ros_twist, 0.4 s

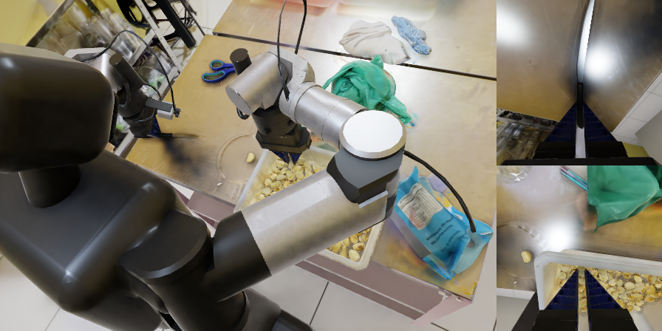R 324 -123 51, 0 0 -100, 23 -97 0, 13. L 270 317 14, 1 0 -100, -93 -36 -1, 14. Camera 29 -436 814, 27 46 -85, 48 -83 -29

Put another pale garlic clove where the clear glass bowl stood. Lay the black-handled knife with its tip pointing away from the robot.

right_twist: {linear: {x: 0.001, y: 0.005, z: 0.060}, angular: {x: 0.01, y: -0.01, z: 0.00}}
right_gripper: {position: 0.000}
left_twist: {linear: {x: 0.000, y: 0.000, z: 0.034}, angular: {x: 0.00, y: 0.00, z: 0.00}}
left_gripper: {position: 0.000}
